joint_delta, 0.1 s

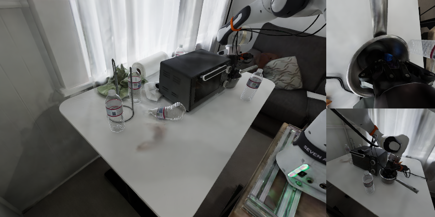R joints -32 50 -10 -83 6 110 -100, 458 -395 34, -35 21 -91, -78 48 41, 36. Camera 135 572 530, 52 -57 -63, -69 -72 7

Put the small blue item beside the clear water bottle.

R501500499500500500499496
